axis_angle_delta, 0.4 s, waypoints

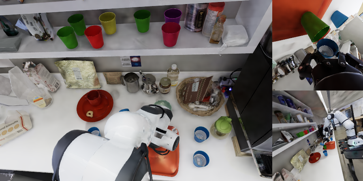R 554 -17 142, 52 77 -37, -48 62 62, 68. Camera 138 -199 1029, 56 12 -82, 7 -99 -11

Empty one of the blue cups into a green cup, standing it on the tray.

position: -1.2 0.3 0.6; rotation: -0.49 -0.81 0.33 11.4; gripper: 2.8
